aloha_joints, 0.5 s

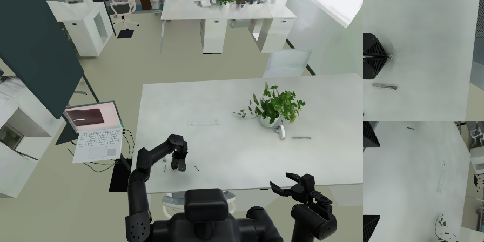R joints 26 -21 -75 -153 0 74 95, 272 -449 272, 75 31 -59, 39 -92 0, 108. L joints -86 16 -106 -57 -16 -43 -81, 478 132 24, 1 25 -97, -1 97 25, 3. Camera -95 66 1234, 64 0 -77, -4 -100 -3
[-1.492, 0.284, -1.841, -1.002, -0.272, -0.751, -1.413, 0.03, 0.446, -0.374, -1.309, -2.678, -0.003, 1.292, 1.655, 1.00]

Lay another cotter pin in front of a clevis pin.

[-1.480, 0.274, -1.850, -0.983, -0.291, -0.758, -1.399, 0.14, 0.446, -0.374, -1.309, -2.678, -0.003, 1.292, 1.655, 1.00]
